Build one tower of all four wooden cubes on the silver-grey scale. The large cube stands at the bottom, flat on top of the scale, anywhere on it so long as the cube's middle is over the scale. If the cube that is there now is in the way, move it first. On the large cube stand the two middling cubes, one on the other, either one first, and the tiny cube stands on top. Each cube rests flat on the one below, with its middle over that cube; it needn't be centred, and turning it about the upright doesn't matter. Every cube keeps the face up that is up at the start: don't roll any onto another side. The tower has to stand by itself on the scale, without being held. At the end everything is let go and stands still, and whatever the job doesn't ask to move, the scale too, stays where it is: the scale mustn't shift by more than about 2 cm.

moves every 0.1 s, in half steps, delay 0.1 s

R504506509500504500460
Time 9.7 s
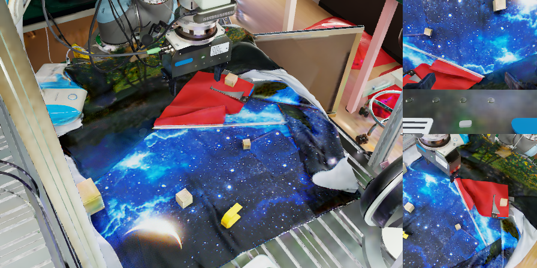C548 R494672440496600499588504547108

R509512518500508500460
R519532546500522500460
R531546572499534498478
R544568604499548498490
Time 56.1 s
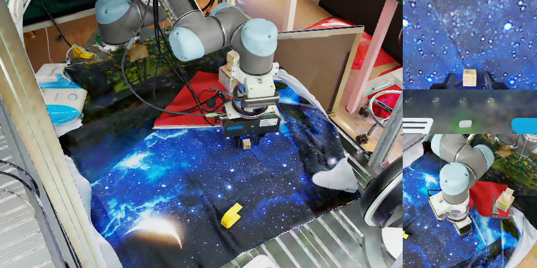C548 R529730444500600501599500514045

hold
hold
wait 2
R500498500499500498460
R500498500499500498460
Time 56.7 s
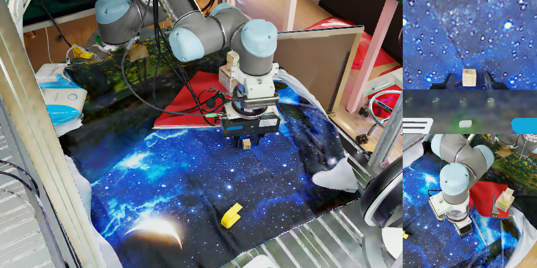C548 R529730445500600501599500514039

R500498500499500498467
R500498500500500500482
R500498500500500500482
R500498500500500500482
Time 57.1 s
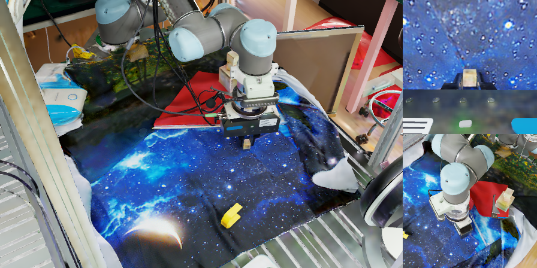C548 R529730445500600501599500514019

R500486500
R500474500
R498442511
R498412521
R494388559
R490374594
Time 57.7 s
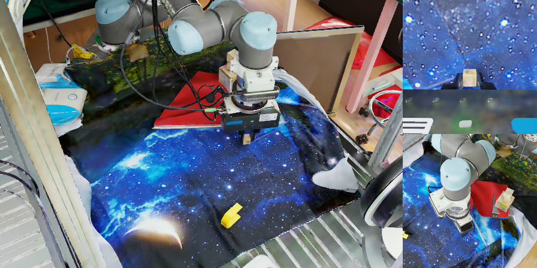C548 R528725446500600501599500514019

R486374629
R482378655
R480388671
R478392680
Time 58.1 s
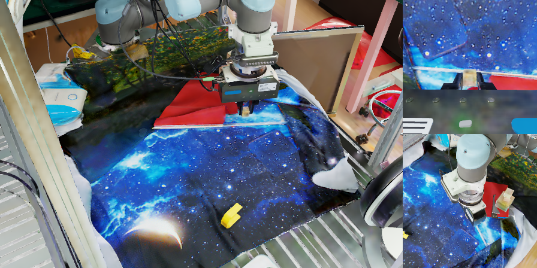C548 R527711457500600500599500514019

R478394685
R478396685
R477406681
R476418674
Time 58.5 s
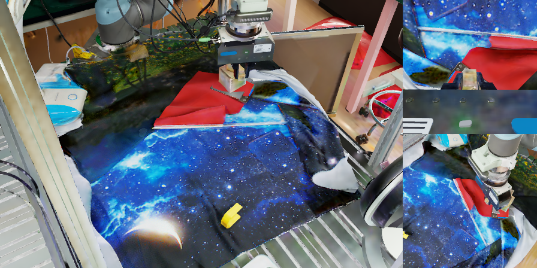C548 R525698478500600500599500514019

R481456646
R485492618
R488514578
R493526548
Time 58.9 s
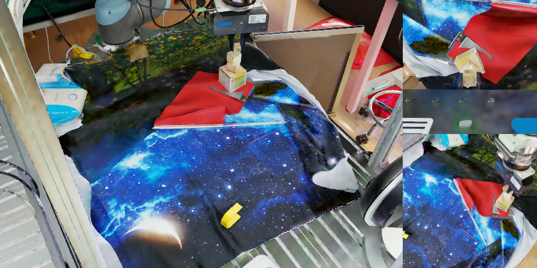C548 R522689499500600500599500514019

R496522525
R499516513
R502508506
R502504503
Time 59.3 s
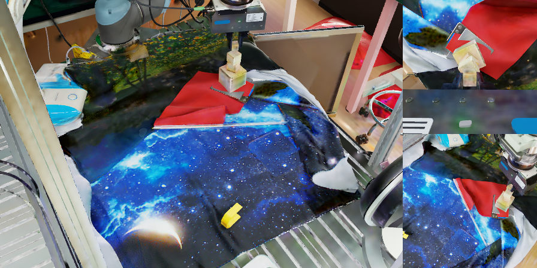C548 R522692503500600500599500514019

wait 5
R499508498
R499512498
R499520498
R499526498
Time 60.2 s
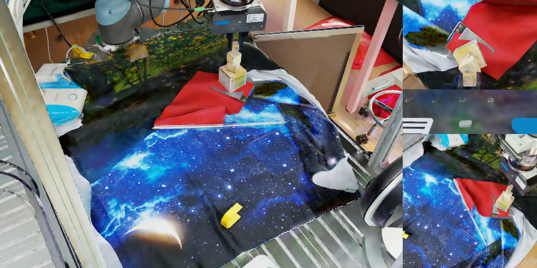C548 R522692504500600500599500514019

R499524498
R500520500
R500514500
R500508500
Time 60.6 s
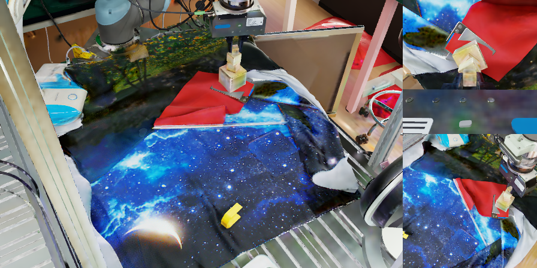C548 R522695504500600500599500514019

R500504500
hold
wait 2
R497500500500500500540
R497500500500500500540
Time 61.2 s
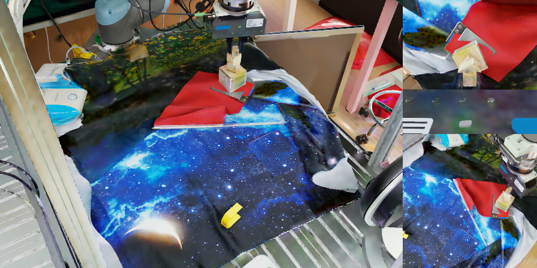C548 R522696504500600500599500514019

R497498500500500500540
R499498498500500500540
R499484498498500501540
R500472500498500501539
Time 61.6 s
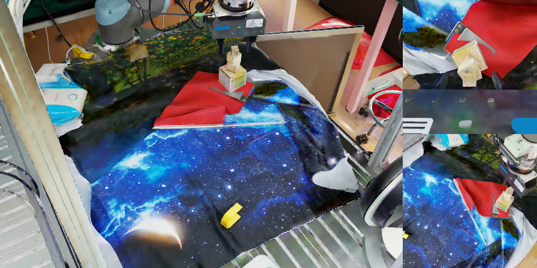C548 R522696504500600501599500514077

R500432500498500501522
R502398499500500500509
R503382500
R503376500
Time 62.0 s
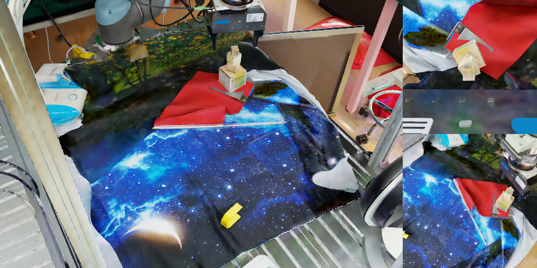C548 R522690504499600500599500514107

R501398502
R500422500
R500450500
R500470500
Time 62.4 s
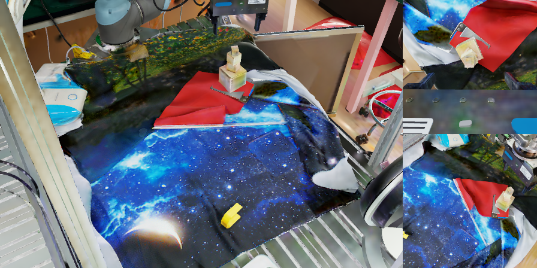C548 R522678504499600501599500514107

R500484500
R502490499
R502494499
R502498499
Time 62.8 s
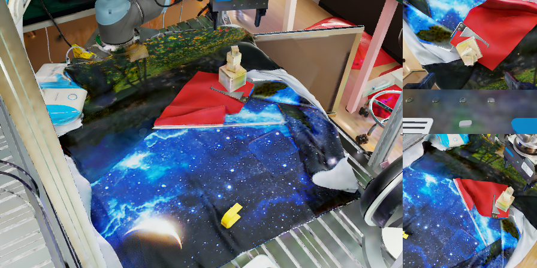C548 R522675504500600501599500514107

hold
hold
hold
hold
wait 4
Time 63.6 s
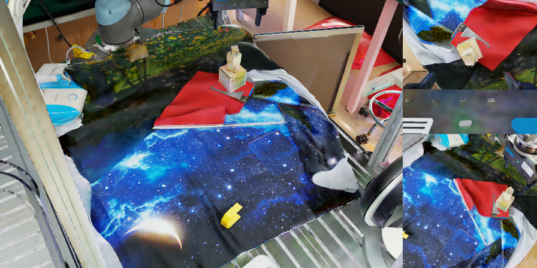C548 R522674504500600500599500514107

hold
hold
hold
hold
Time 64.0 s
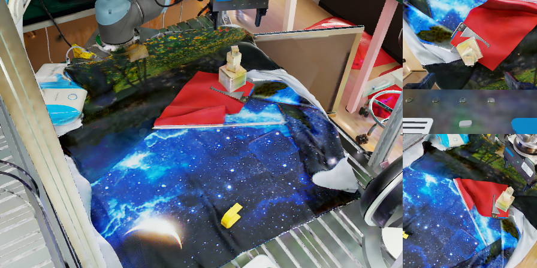C548 R522675504500600501599500514107

hold
hold
hold
hold
